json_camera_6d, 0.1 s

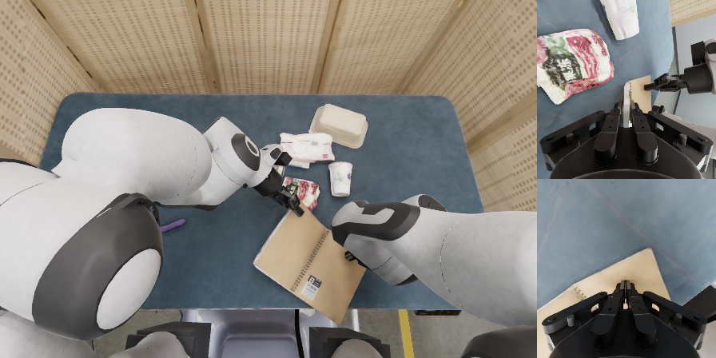R 232 215 816, -23 48 85, 51 80 -31, 1. L 78 87 808, 64 63 43, 49 8 -87, 10. Camera 857, 2 -38 -92
{"right": {"position": [0.232, 0.215, 0.816], "rotation": [0.827, -0.359, 0.433, 0.511, 0.800, -0.314], "gripper": 0.001}, "left": {"position": [0.078, 0.087, 0.808], "rotation": [0.584, -0.770, 0.259, 0.495, 0.083, -0.865], "gripper": 0.010}}

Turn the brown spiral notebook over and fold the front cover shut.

{"right": {"position": [0.234, 0.205, 0.790], "rotation": [0.832, -0.343, 0.436, 0.502, 0.801, -0.327], "gripper": 0.000}, "left": {"position": [0.070, 0.086, 0.804], "rotation": [0.589, -0.764, 0.263, 0.505, 0.094, -0.858], "gripper": 0.000}}
